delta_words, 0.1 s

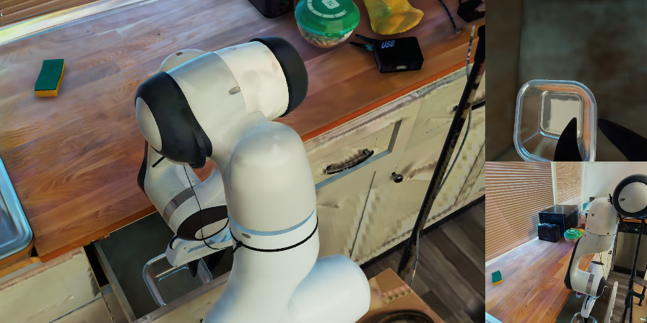R -87 1182 622, -24 96 -12, 83 27 49, 35. Camera 1212, 0 79 61, 100 0 0

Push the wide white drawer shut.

R right 16 up 49 away 3 tipnear 1 open 2
